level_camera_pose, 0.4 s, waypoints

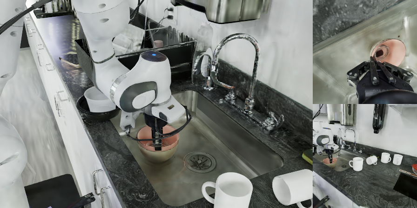R 5 630 815, 4 99 15, 0 -15 99, 3. Camera 727, 0 50 87, 100 0 0
R501658454504599515500485599003

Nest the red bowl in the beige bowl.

R501660453503599516499484599000
